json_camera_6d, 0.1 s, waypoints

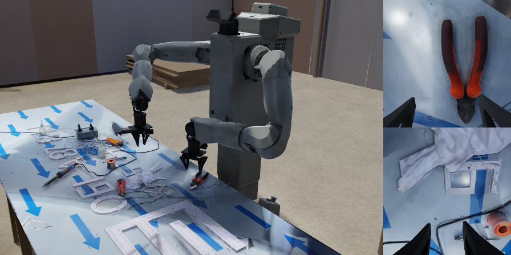R -253 79 1930, -1 94 33, -85 17 -50, 34. L 10 197 1846, -1 94 35, 88 17 -44, 69. Base. Head 0 54. Camera 877, 0 -94 -34
{"right": {"position": [-0.253, 0.079, 1.930], "rotation": [0.528, 0.285, -0.800, -0.850, 0.169, -0.500], "gripper": 0.034}, "left": {"position": [0.010, 0.197, 1.846], "rotation": [0.475, -0.302, 0.826, 0.880, 0.170, -0.444], "gripper": 0.069}, "base": [0.000, 0.000, 0.000], "head": [0.000, 0.940]}

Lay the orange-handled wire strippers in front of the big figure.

{"right": {"position": [-0.253, 0.079, 1.930], "rotation": [0.534, 0.284, -0.797, -0.846, 0.170, -0.506], "gripper": 0.034}, "left": {"position": [0.018, 0.199, 1.840], "rotation": [0.475, -0.302, 0.826, 0.880, 0.170, -0.444], "gripper": 0.070}, "base": [0.000, -0.001, 0.001], "head": [0.000, 0.931]}
